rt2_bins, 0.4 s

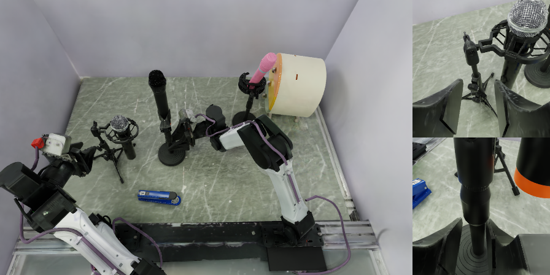R 314 117 89, -31 95 0, 95 31 -1, 31. L 213 335 251, 96 -25 -13, -26 -96 -7, 39. Camera -124 6 855, 52 -3 -85, -2 -100 2

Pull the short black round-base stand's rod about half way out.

0 127 128 127 128 128 128 164 123 97 154 129 133 134 138
